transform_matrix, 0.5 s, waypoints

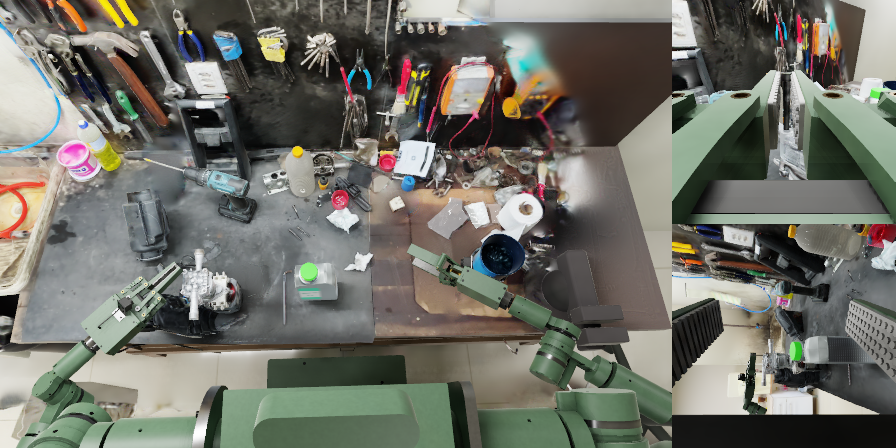R 377 -180 302, 54 81 -21, 0 -26 -97, 85. L 358 367 282, 71 -70 -1, -70 -71 0, 8. Camera 69 -7 1296, 36 0 -93, -2 -100 -1
right matrix: 0.839 0.004 0.544 0.377 -0.525 -0.259 0.811 -0.180 0.144 -0.966 -0.215 0.302; gripper: 0.085
left matrix: 0.006 -0.704 0.710 0.358 -0.008 -0.710 -0.704 0.367 1.000 -0.002 -0.010 0.282; gripper: 0.008

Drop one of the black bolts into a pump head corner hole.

right matrix: 0.838 0.004 0.545 0.377 -0.525 -0.260 0.810 -0.180 0.145 -0.966 -0.216 0.302
left matrix: 0.004 -0.704 0.710 0.358 -0.005 -0.710 -0.704 0.367 1.000 -0.001 -0.007 0.280; gripper: 0.000
